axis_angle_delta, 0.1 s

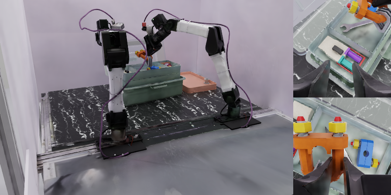R 453 -22 271, 68 38 -63, 51 -86 3, 17. L 401 160 303, 63 -71 -31, -75 -66 -1, 36. Camera -919 553 583, 86 -35 -37, -38 -93 0

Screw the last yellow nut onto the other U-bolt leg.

right position: 0.2 -0.2 -1.3; rotation: 0.36 -0.27 0.89 0.5; gripper: 0.0
left position: 0.0 0.0 0.0; rotation: -0.40 0.03 -0.92 0.1; gripper: 3.6
